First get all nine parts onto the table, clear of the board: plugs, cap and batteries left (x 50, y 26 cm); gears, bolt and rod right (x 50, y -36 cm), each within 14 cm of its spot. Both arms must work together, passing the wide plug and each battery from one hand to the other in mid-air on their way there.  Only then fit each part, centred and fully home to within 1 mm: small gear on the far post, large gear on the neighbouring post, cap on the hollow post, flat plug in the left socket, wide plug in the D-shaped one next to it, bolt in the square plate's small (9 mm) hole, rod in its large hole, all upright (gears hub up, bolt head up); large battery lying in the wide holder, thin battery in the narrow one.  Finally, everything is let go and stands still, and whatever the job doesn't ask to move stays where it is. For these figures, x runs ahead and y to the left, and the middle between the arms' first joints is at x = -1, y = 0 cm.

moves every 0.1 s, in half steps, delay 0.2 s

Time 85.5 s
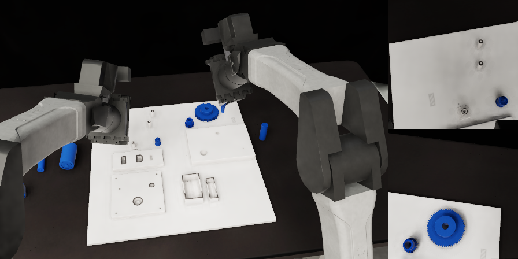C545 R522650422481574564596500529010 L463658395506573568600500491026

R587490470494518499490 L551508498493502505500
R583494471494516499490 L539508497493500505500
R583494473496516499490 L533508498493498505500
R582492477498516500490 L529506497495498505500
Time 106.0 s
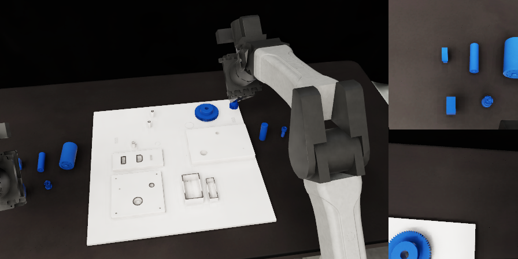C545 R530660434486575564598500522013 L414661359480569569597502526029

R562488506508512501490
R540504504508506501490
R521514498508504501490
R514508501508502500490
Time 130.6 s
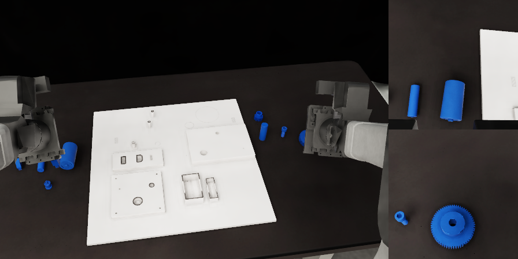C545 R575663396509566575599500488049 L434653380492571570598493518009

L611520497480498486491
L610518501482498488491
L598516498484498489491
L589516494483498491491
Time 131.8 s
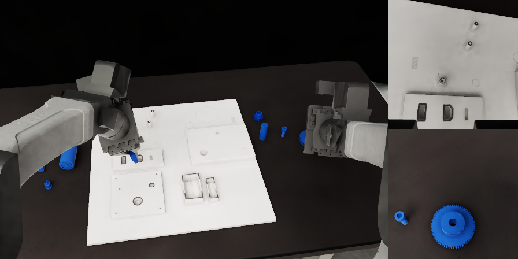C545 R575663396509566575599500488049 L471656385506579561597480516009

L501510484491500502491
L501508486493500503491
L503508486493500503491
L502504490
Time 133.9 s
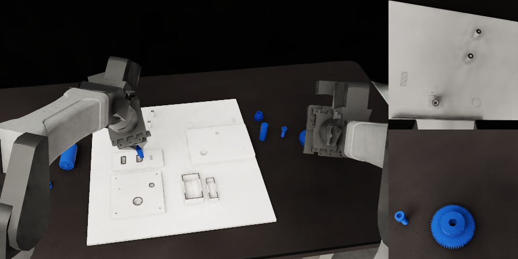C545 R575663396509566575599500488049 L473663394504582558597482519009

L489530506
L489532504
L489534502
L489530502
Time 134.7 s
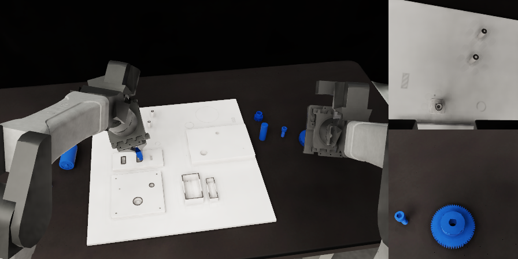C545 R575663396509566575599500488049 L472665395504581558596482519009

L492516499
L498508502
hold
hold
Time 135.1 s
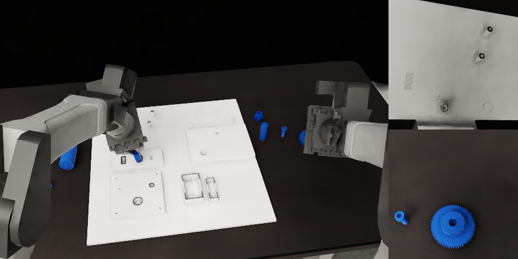C545 R575663396509566575599500488049 L471667395504581558597482518009

hold
hold
hold
hold
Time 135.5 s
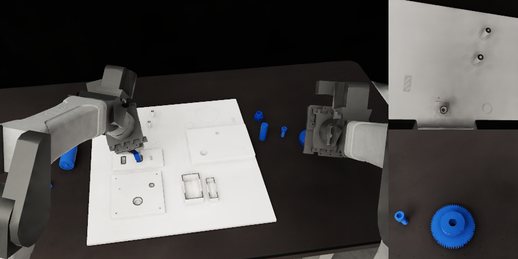C545 R575663396509566575599500488049 L471668396505581559597482517009

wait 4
L498502498
L496502499
L496502501
L493502503
L493504507
L492504509
L497506507505500515491
L500506508511502529491
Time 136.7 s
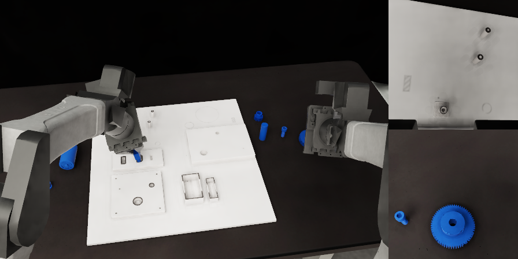C545 R575663396509566575599500488049 L471668396506581558597481517009

L505508505517502540491
L504508503519502548491
L503504496523500539491
L501498496525498527491
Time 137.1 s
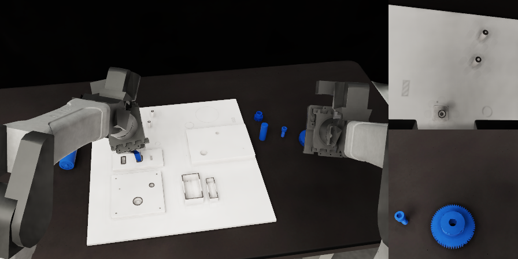C545 R575663396509566575599500488049 L471669397500578562598488515009

L499496496521498516491
L498496498512498510491
L498496498504498509491
L498496498503498507491
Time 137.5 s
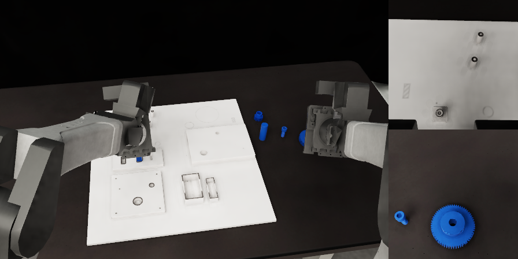C545 R575663396509566575599500488049 L471670396492571570599498513009

L498496498503498507491
L498496498503498507491
L498496498503498507491
L498496498
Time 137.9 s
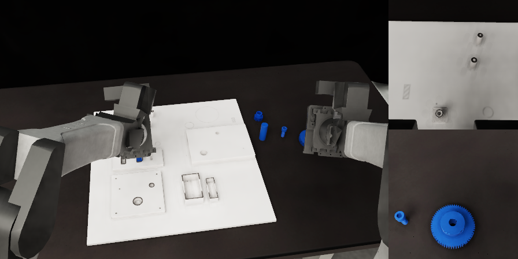C545 R575663396509566575599500488049 L472670396491570571599499513009

L498498498
L496496497
L498496498
L498498498
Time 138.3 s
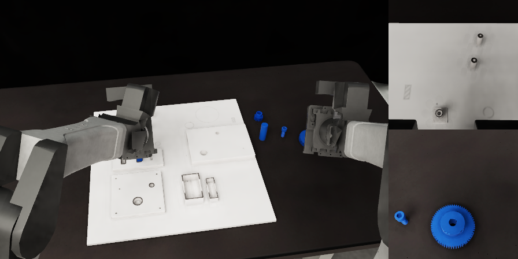C545 R575663396509566575599500488049 L472670396489569572599501514009

hold
R500496531 L498498498
R503492560 L499498496
R507486583 L499500496
R506476566 L499500496
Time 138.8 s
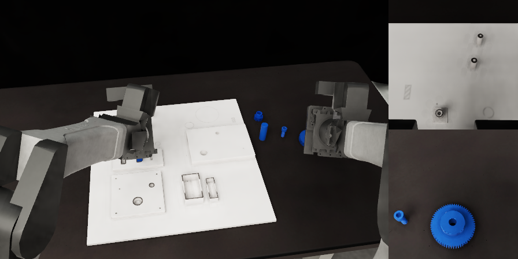C545 R575664397509567574599500488049 L472670396489569572599501514009

R503486549 L499502494
R502504535 L499504494
R501518537500500502500 L499506494
R500514531 L499506496
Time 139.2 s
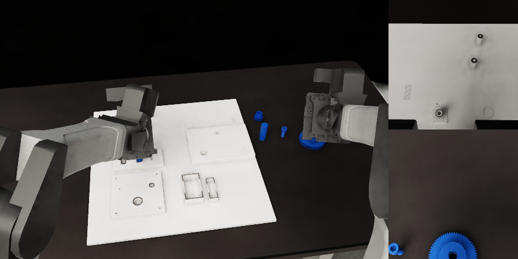C545 R576664407509566575599500488049 L472670396489568572599501514009

R502502533 L499506496
R503488537510500500500 L499506496
R502484541512500500500 L499506496
R504484542512500500500 L499506496
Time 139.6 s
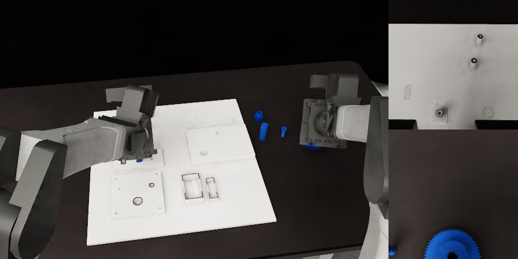C545 R576670408509570571599500488049 L472670396489568572599501514009

R504484544513500498500 L499506496
R504484544513500498500 L499506496
R502482541515500499500 L499506496
R503478537515500499500 L499506496
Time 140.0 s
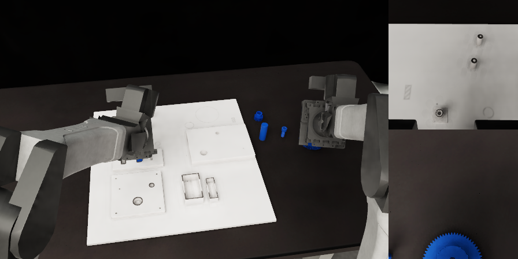C545 R576673410508570571599500488049 L472670396489568572599501514009

R502476533512500500500 L499506496
R502478531510500500500 L499506496
R503478529510500500500 L499506496
R501480525510500500500 L499506496
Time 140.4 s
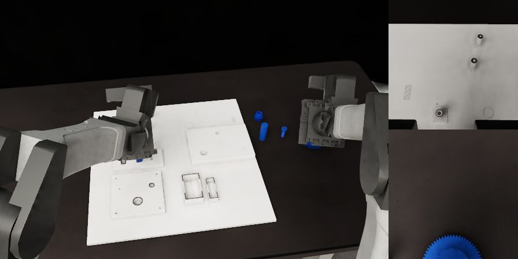C545 R576673411509569572599500488049 L472670396489568572599501514009

R501486516508500500500 L499506496
R500492508 L499506496
R499496504 L499504496
L499506496
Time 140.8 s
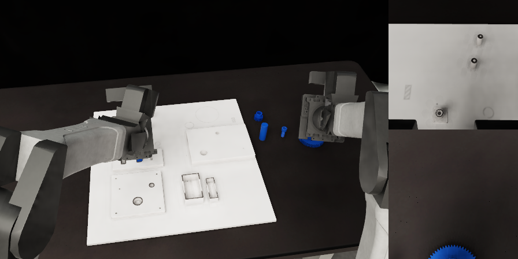C545 R577671414509566575599500488049 L472670396489568572599501514009

L499506496
L499504496
L499504496
L499504496
R500500500500500500460 L498502498498498500523
R502500500500502500460 L498500500500500500523
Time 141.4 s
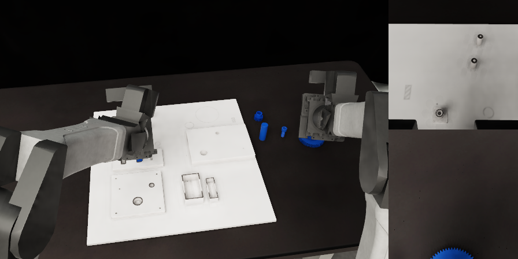C545 R577671415509565575599500488049 L472670396489568572599501514009

R502500500500502500466 L498500500500500500521
R502502498498502500471 L505488515507500497500
R502502498498500498472 L510478510507502495500
R502502498498500498472 L511468504507502495500
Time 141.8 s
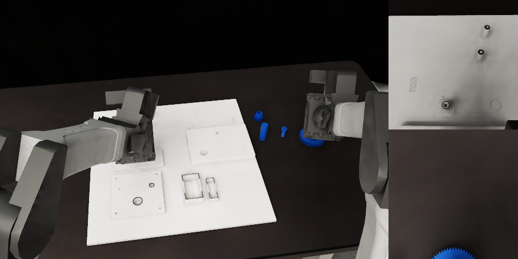C545 R577670415509565576599500488029 L470671394487570570599504515033

L511452494507502495500
L513436486507502495500
R500498498 L516432470507502495500
R500494498 L522426472511502494500
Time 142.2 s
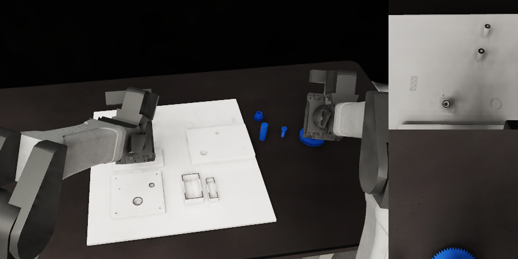C545 R577670415509565576599500488029 L470671394487570570599504515032

R501492496 L523424478516502491500
R501494496 L524422503523500488500
R500490492 L528422513525500486500
R500486492 L531422520525498484500
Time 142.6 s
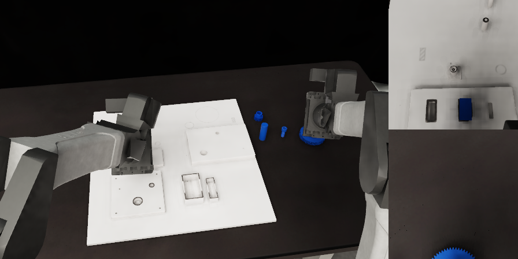C545 R577670416509564576599500488029 L469671384485575564599509513032

R500484492 L531422520525498484500
R500482490 L531422520528500483500
R500480488 L531420520528500483500
R498480487 L530422522528500483500
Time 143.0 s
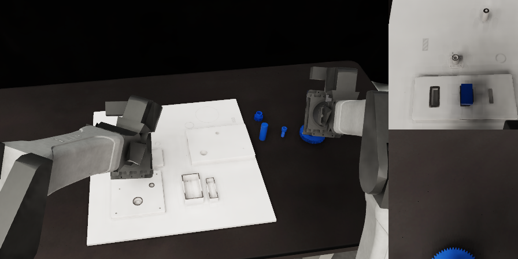C545 R577669416509564576599500488029 L469670379484576563599510513032

R499476485 L534420527530498483500
R500476488 L533424529530498483500
R500476490 L531428532528498483500
R500476490 L529430538528500483500
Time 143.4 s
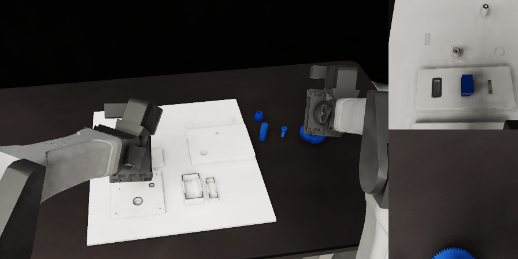C545 R577668416509565575599500488029 L470668377484576563599510513032

R500476490 L529430540528500483500
R500478490 L529430540528500483500
R500478490 L529430540528500483500
R500476492 L527434540526500482500
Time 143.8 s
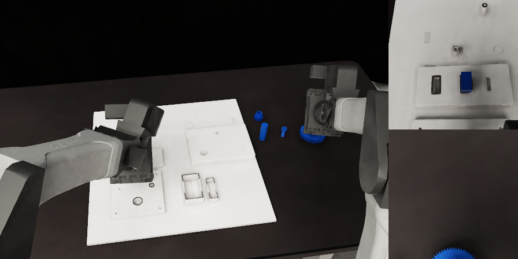C545 R577668416509566575599500488029 L470668376484576563599510513032

R501476496 L525448537523500486500
R500482498 L524466533518502489500
R500492500 L519478528512502492500
L514484521509502494500
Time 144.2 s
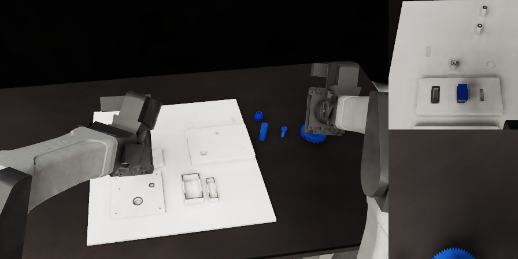C545 R577666415509565575599500488029 L471662378486572568599505514032

R500506498 L510488514505502495500
R500506498 L507496507
R500504500 L504500503
R500504500
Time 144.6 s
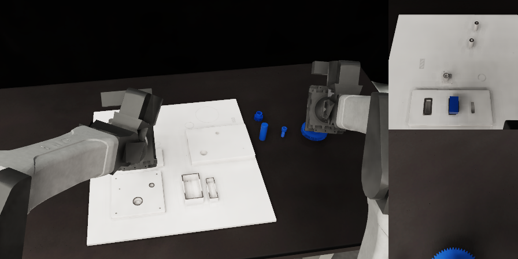C545 R577665415509565575599500488029 L473659381488568572599502514032

R500504500 L498506498
R500504500 L496508497
R500504500 L496508497
R500504500 L496508497
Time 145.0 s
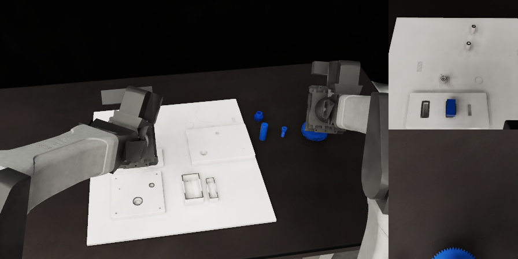C545 R577665415509565575599500488029 L474658382489568573599501514032

R500504500 L496508497
R498504500 L496508497
R498504500 L496506497
R500504500 L496506497
R494460499502496502490 L452508495498496502500
R486416499502490502490 L408510493498494502500
R443410497506482503490 L368512489497492504500
R403412498511474504490 L346508485497492504500
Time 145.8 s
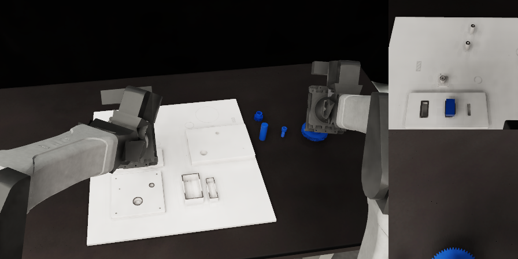C545 R577664414509566574599499488029 L472659382490568572599500514032

R363446490513468505490 L356496487501496504500
R348484483507466505490 L370492489506500503500
R353510478505468507490 L376494489506502503495
R363516480505470507490 L374498486504504503495
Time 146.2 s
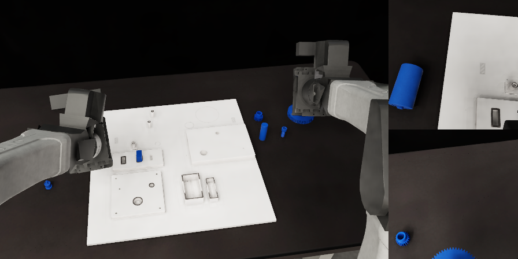C545 R563651416501561579600499500029 L448661381482571569597501524032

R368504489511472508490 L372500486501504504500
R366492497517474509490 L372498486501504504500
R362492500519474510490 L391498485503504505500
R362498498516474511490 L409500487501506504500
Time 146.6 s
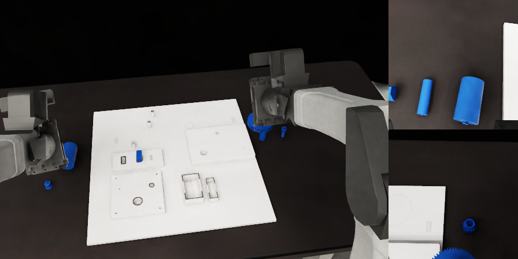C545 R539654412486562577598499519029 L426661380479570568596501529026

R364504497512474510490 L436500492501508504500
R368514499511476508490 L452502495501508504500
R365520501509476508490 L469502500501508504500
R362516506511476508490 L477502502501506504500
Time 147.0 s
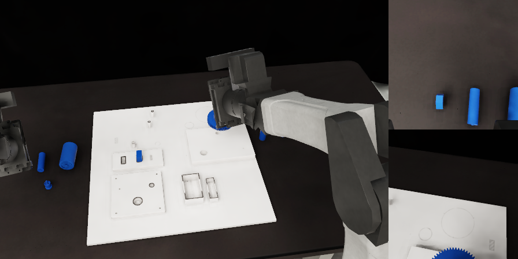C545 R516651410471556578593499536029 L410661378478570568595501531026

R376504511512478510490 L487502504501506504500
R391494516512482510490 L489502506
R419494519512488510490 L489504504
R437496519510490510490 L489504504
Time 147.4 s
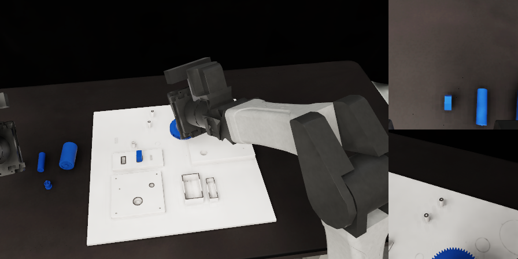C545 R495655407459554573587499550029 L408661377479570568596501529026

R457502514507494507490 L489504504
R469506514505496507490 L489504504
R477506514503498505490 L491504502
R483506513503498505490 L494506501
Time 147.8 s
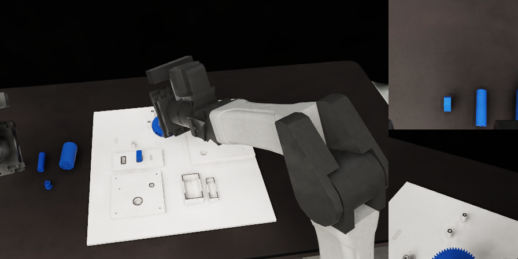C545 R487654408454551573584499554029 L408661378479569569596501528026

R485506513503498505490 L498506500
R488508512 L500506500
R488508512
R490508508
